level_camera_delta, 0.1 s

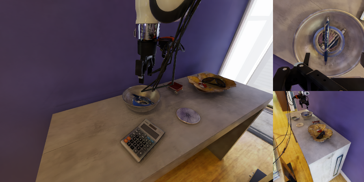R 38 218 445, -1 100 -1, -48 -1 -88, 87. Camera 382, -1 53 84, 100 2 0

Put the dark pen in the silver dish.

R508498498500499498500
